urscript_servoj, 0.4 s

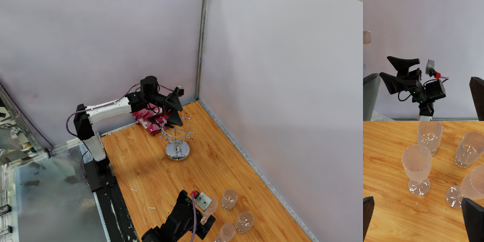R joints 18 54 63 -34 1 -1, 290 -210 306, 86 28 -44, 31 -95 1, 92. L joints -1 87 84 1 56 -87, 396 141 436, 56 -83 -2, 1 -1 100, 92. Camera 88 -442 1174, 31 57 -76, 88 -47 0
servoj([0.3175, 0.9449, 1.0988, -0.5932, 0.0138, -0.0164]) # right
rq_move(3) # right
servoj([-0.0165, 1.5156, 1.4616, 0.0100, 0.9696, -1.5210]) # left
rq_move(4) # left

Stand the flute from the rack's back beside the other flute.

servoj([0.3191, 0.9331, 1.0851, -0.5899, 0.0135, -0.0102]) # right
rq_move(1) # right
rq_move(0) # left
